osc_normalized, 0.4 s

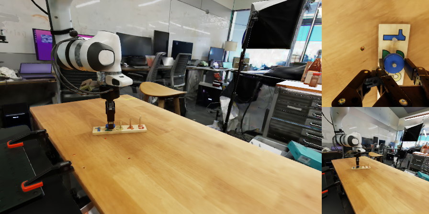R 438 88 32, 1 0 -100, 44 90 0, 38. Camera 125 -511 335, 67 68 -31, 73 -68 8

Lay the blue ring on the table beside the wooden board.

[0.023, 0.003, 0.196, 0.000, 0.000, 0.000, 0.43]
